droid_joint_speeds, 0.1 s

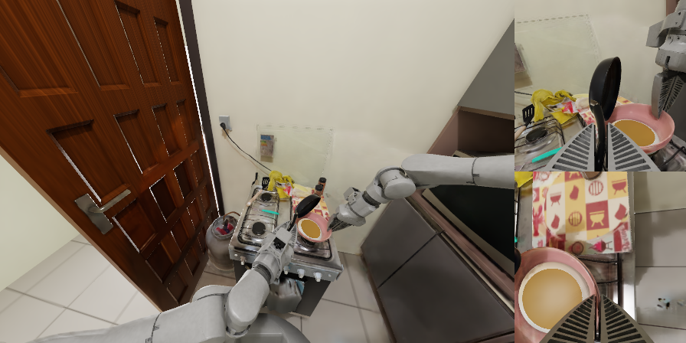R joints 68 -74 -145 -101 142 -38 -26, 484 -310 86, 21 24 -95, -20 -94 -28, 4. L joints 44 43 68 -135 -23 23 42, 438 -116 168, 82 -52 -24, -56 -81 -18, 14. Base. Camera 51 25 665, 85 -1 -53, 0 -100 0

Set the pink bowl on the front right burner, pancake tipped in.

[0.00, 0.00, 0.00, 0.00, 0.00, 0.00, 0.00, 1.00, 0.03, 0.00, -0.28, -0.15, -0.55, 0.09, 0.00, 1.00, 0.000, 0.000, 0.00]
